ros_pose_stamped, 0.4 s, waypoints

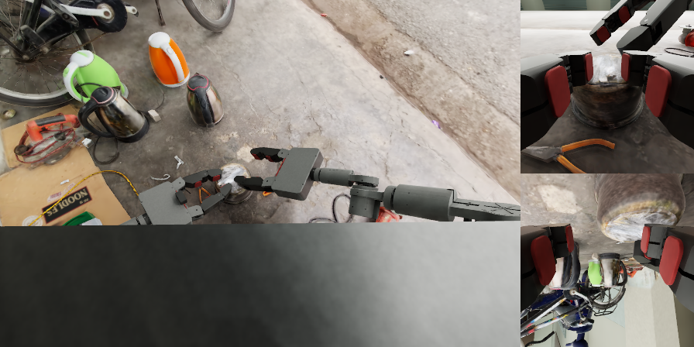R 557 42 111, 36 74 -56, -89 45 3, 106. L 500 133 107, 55 -80 -23, -83 -55 -5, 54. Base. Camera 139 1 979, 41 -1 -91, -1 -100 0
right_pose: {position: {x: 0.5573, y: 0.0416, z: 0.1112}, orientation: {x: -0.455, y: 0.757, z: 0.256, w: 0.392}}
right_gripper: {position: 0.1060}
left_pose: {position: {x: 0.5001, y: 0.1334, z: 0.1073}, orientation: {x: 0.685, y: -0.383, z: 0.555, w: 0.276}}
left_gripper: {position: 0.0541}
base: {forward: 0.0000, left: 0.0000, turn_left: 0.000}

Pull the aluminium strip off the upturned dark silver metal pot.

right_pose: {position: {x: 0.5581, y: 0.0422, z: 0.1093}, orientation: {x: -0.457, y: 0.757, z: 0.253, w: 0.392}}
left_pose: {position: {x: 0.5016, y: 0.1323, z: 0.1047}, orientation: {x: 0.683, y: -0.383, z: 0.557, w: 0.278}}
left_gripper: {position: 0.0516}
base: {forward: 0.0000, left: 0.0000, turn_left: 0.001}
